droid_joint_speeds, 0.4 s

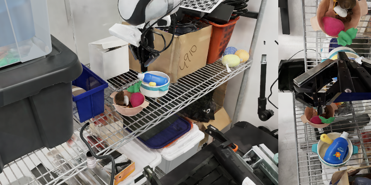R joints -13 35 6 -100 -8 135 81, 667 -91 160, 1 -4 -100, 99 12 1, 3. Camera -6 431 636, 66 -49 -56, -60 -80 0

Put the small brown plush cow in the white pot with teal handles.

[0.19, 0.07, 0.02, 0.03, 0.04, 0.01, 0.34, 0.32]
